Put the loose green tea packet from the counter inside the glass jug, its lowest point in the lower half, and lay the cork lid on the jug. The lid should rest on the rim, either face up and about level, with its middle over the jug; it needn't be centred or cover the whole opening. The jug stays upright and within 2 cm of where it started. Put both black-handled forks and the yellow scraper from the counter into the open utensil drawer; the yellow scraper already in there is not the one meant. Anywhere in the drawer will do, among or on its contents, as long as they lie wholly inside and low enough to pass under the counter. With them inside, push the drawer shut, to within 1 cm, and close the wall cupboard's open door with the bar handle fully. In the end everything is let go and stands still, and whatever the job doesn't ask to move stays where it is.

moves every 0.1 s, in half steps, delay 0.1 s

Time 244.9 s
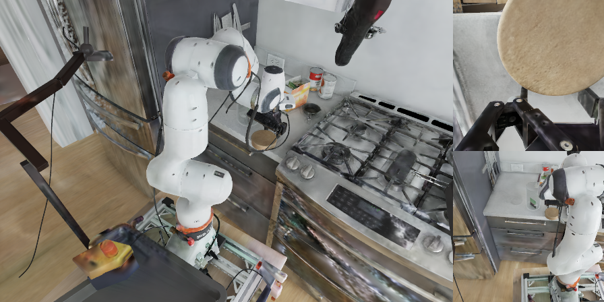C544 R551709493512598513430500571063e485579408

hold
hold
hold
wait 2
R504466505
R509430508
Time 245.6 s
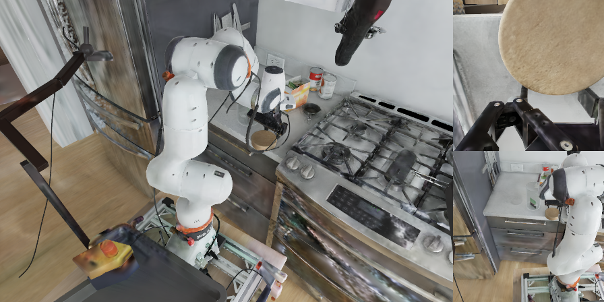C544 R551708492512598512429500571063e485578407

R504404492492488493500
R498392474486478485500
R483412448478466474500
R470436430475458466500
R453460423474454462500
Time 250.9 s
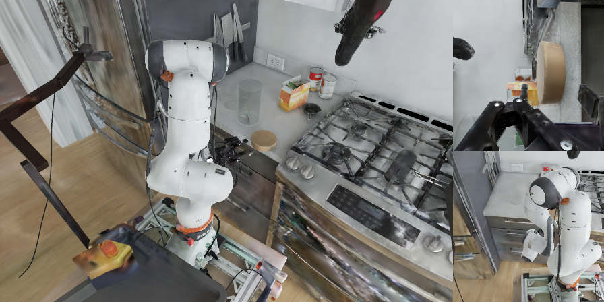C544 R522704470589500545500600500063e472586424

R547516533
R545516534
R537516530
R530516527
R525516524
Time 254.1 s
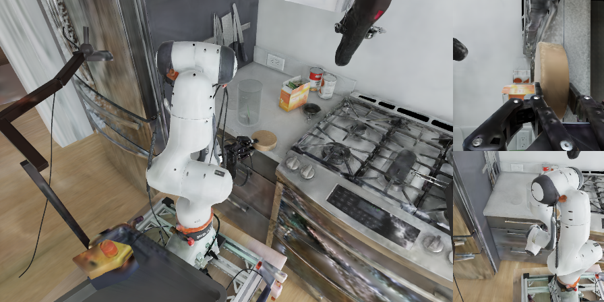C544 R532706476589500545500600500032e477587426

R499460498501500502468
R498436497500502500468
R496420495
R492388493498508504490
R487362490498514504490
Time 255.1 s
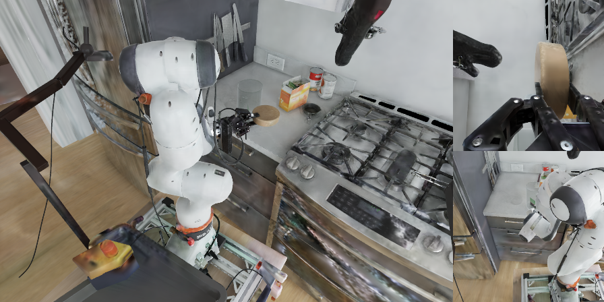C544 R530670479593498537502600501032e466573390

R441358554
R431394591499494506490
R427426619498490507490
R428466641496488508490
R433494655493486508490
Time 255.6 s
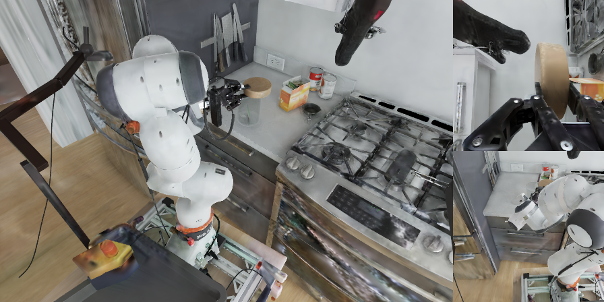C544 R519645491592495539504600503032e461572373

R445518643493488508490
R456528632493490508490
R473528598495494506490
R485522566495496504490
R491514542
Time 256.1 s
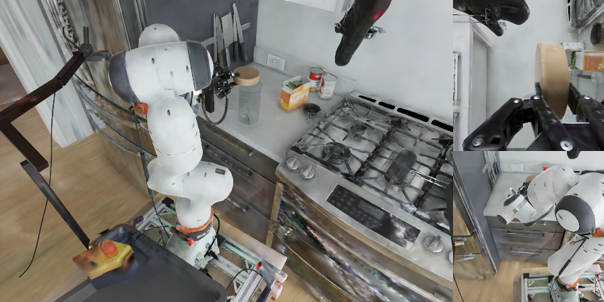C544 R511645510589499545501600501032e463572385

R494506529
R495502524
R496500521
R496502518
R498504514
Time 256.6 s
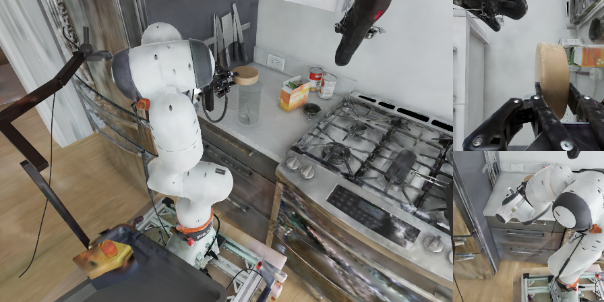C544 R510645513589500546500600500032e464572388

R502504509
R502502503
hold
R502498496
R500496497
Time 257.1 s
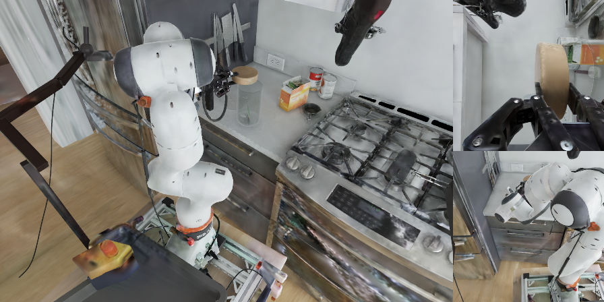C544 R510646514589500546500600499032e464573391

R500496497
R500496497
R500496497
R500496497
R500496497
R500496497
R500508497
R500518497
R500530497
R500542497
R500544497
R500542497
R500536497
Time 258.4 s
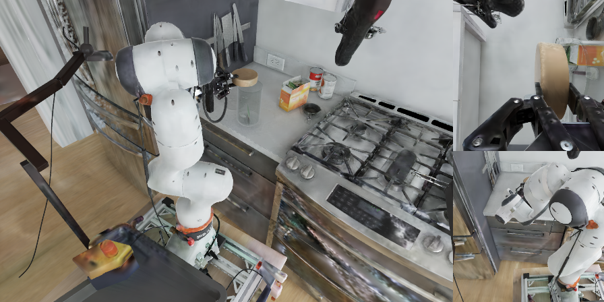C544 R510649514589500546501600498032e465573393

R499530496
R499526496
R499524496
R499522496
R499522496
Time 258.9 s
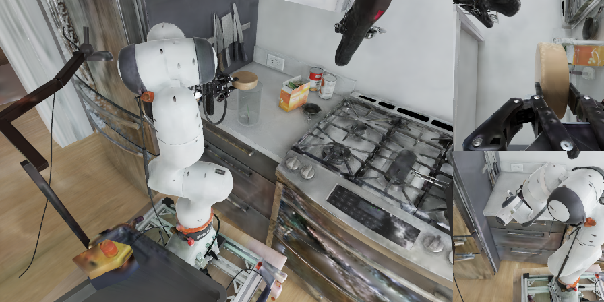C544 R510652514589500546501600498032e465574395

R499524496
R501524494
R501522494
R501518494
R501516494
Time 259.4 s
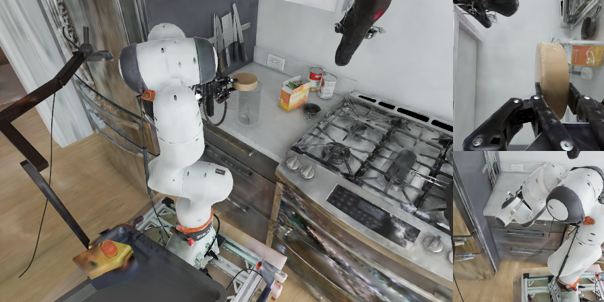C544 R510654514589500546501600498032e465574396

R499514496
R499512496
R500508497
R499504498
hold
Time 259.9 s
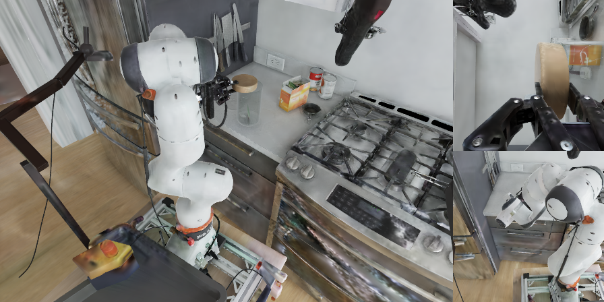C544 R510656514589500546500600500032e465574397

hold
hold
R500498500500500500524
R500498500500500500524
R500498500500500500524
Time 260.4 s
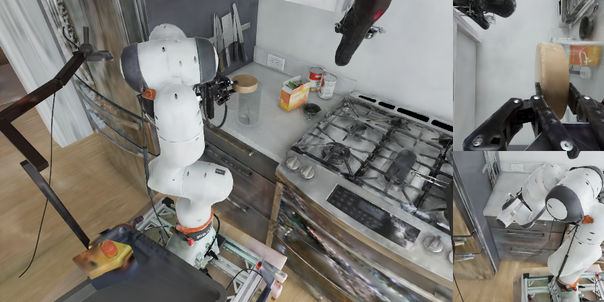C544 R510656514589500546500600500035e465574397

R500500500500500500518
R498500501500500500509
hold
hold
hold
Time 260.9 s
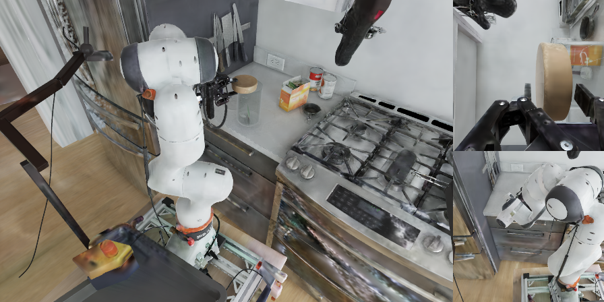C544 R510656514589499546501600500056e465574397

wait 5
R491500494
R483500490
R471500484
R465502476
R456504465
R451502457
R441490451
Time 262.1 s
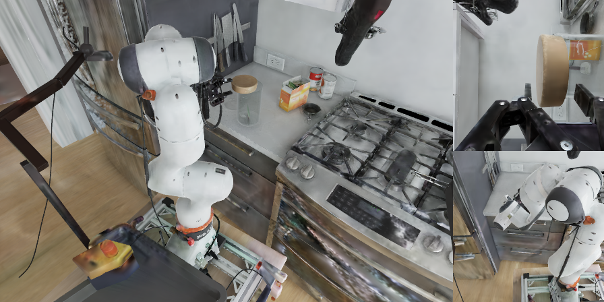C544 R503656513588499547501600500055e464574397

R435476446
R438468444
R444462445
R468472457
R488480467
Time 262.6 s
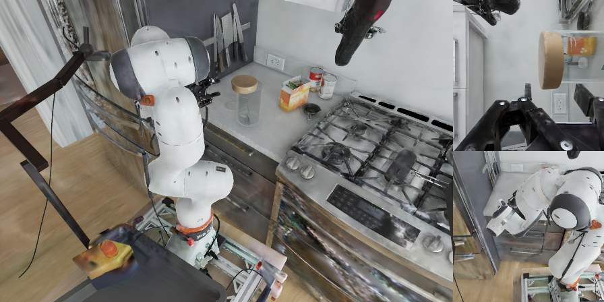C544 R491653507588499547500600502055e461573392

R502490476496504501500
R507496480496504501500
R508498481493504500500
R507498482493504500500
R506496485
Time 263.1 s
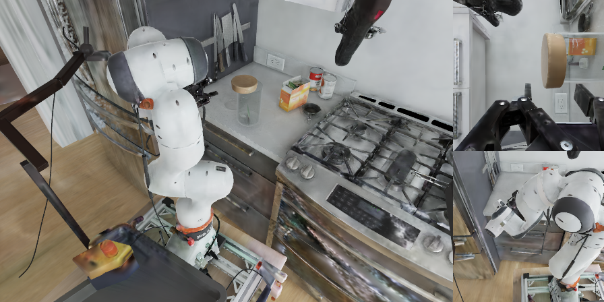C544 R489651505588499547501600502055e461573389

R503496490
R501498494
hold
R497506502
R496506505
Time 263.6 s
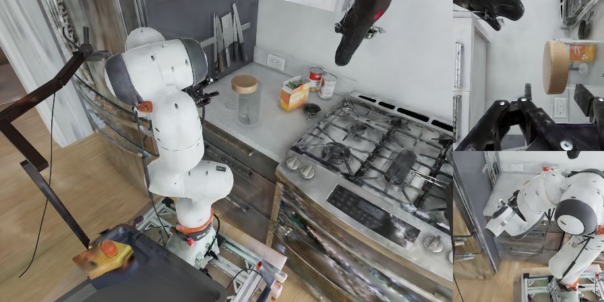C544 R490650503589499545501600500055e460573387

R496506505
R498504504
R500502503
hold
hold
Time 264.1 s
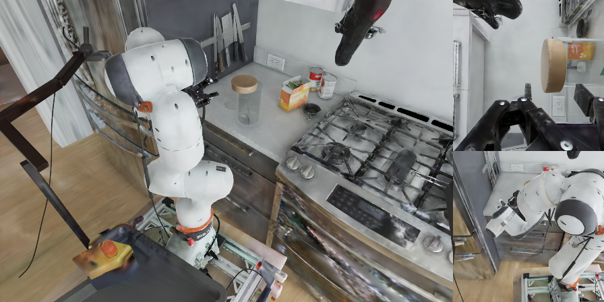C544 R490651503589500546501600499055e460573387

hold
hold
hold
hold
hold
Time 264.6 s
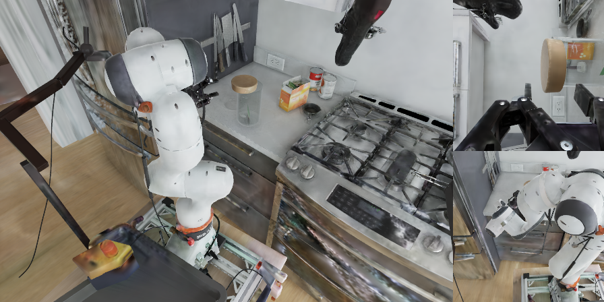C544 R490651503589500546500600499055e460573387

hold
hold
hold
hold
hold
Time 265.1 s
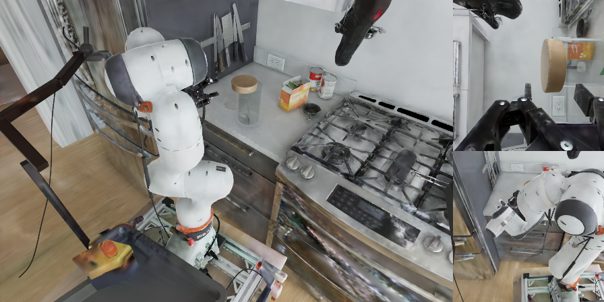C544 R490651503589500546500600499055e460573387

done
